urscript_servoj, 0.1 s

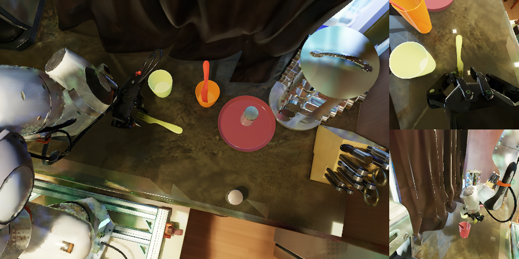R joints -3 4 -1 -156 -55 144 -35, 347 -92 31, -8 -47 -88, -99 17 0, 41. Camera 146 -314 1024, 20 4 -98, 22 -98 0
servoj([-0.0524, 0.0629, -0.0105, -2.7291, -0.9570, 2.5119, -0.6074])
rq_move(135)

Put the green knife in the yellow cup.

servoj([-0.0592, 0.1360, -0.0242, -2.6912, -0.9972, 2.5427, -0.5647])
rq_move(136)
